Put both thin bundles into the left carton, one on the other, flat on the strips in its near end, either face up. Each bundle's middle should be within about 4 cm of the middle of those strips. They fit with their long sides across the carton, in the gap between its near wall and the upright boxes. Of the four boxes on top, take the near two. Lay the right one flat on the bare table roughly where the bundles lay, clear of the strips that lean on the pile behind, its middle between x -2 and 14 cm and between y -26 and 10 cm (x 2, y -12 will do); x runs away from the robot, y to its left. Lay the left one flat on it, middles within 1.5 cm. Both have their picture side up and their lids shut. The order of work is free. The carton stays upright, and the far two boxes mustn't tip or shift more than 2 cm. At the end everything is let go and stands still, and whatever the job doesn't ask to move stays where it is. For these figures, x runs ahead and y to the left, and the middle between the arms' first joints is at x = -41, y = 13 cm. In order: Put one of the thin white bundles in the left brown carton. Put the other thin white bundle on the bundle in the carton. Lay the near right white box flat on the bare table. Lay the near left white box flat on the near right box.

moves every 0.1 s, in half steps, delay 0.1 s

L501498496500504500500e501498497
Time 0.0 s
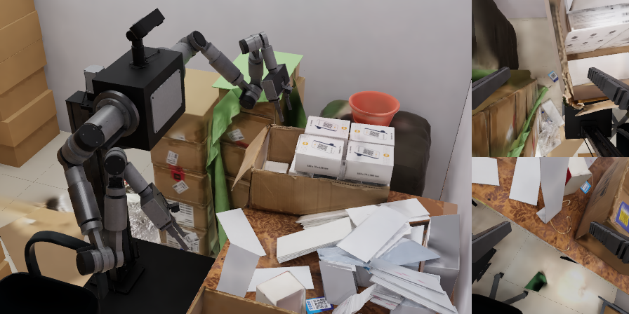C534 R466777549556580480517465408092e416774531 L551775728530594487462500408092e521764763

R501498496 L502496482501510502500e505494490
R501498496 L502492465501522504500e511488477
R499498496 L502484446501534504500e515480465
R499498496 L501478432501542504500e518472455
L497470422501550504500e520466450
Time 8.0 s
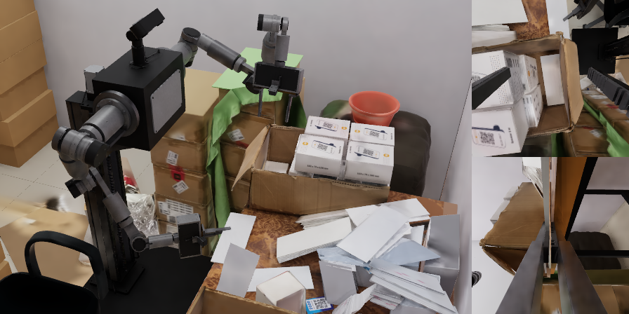C534 R497830623598500522500600500006e380780632 L533745668490596475407500538092e528726723

R499500498501500502511
hold
hold
hold
R495500491500494500513
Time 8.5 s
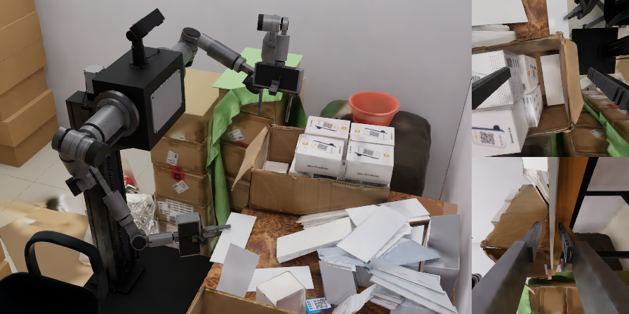C534 R497830622598500521500600500020e380780633 L533745668490596475407500538092e528726723

R490500478500488500513
R487502475500488500506
R487500477499488498500
R493500488499492498500
R495500487498494501507
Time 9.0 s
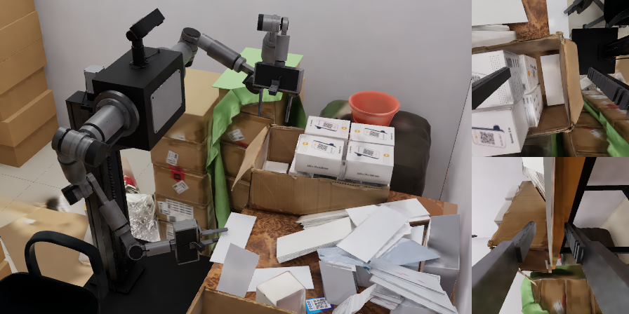C534 R494830616596500529500600501034e378784626 L533745668490596475407500538092e528726723

R495500485500492500507
R494500483500490500500
R494500483500490500500
R495500485498492501500
R495500487498494501500
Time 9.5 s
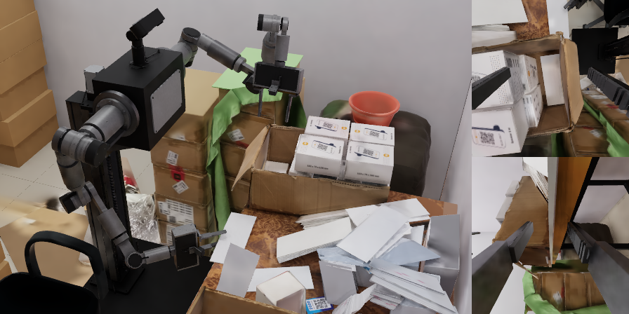C534 R493830613593500536500600501040e377788620 L533745668490596475407500538092e528726723

R497500492
R497500492500496500500
R497500491502494499500
R498500490500494500500
R499500492
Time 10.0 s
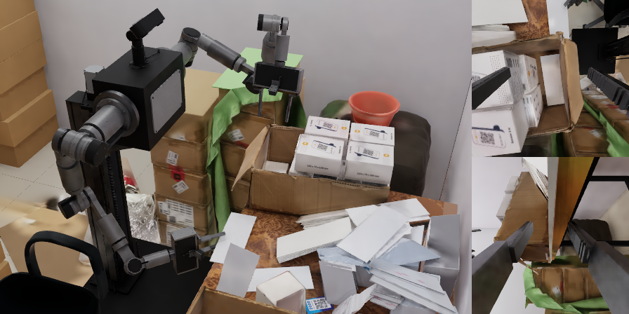C534 R492830610591500541500600500040e377790615 L533745668490596475407500538092e528726723

R497500492500496500500
R497500492
R500500494500496500500
R500500494
R498500494
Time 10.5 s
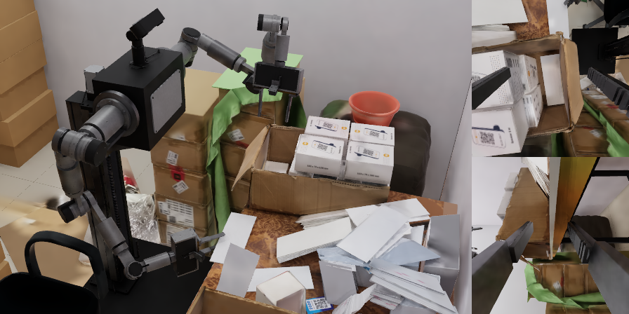C534 R492830609589500545500600501040e378791612 L533745668490596475407500538092e528726723

R499500496500498500500
R501500496
R500500494497498499500
R498500494
R498500494500498500500
